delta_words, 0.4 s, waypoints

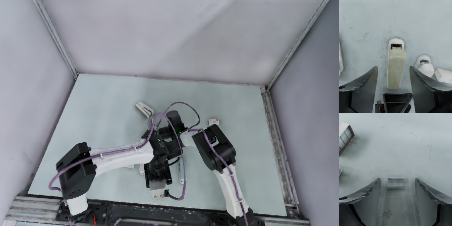R -104 915 423, -96 20 -18, -19 -2 98, 50. L -32 863 254, 3 97 -23, -98 -1 -19, 46. Camera 938, 2 84 54, 100 -2 0

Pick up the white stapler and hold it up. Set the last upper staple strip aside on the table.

R tipaway 0 open 1 L left 35 up 34 away 13 tipaway 2 ccw 15 tipleft 5 close 19
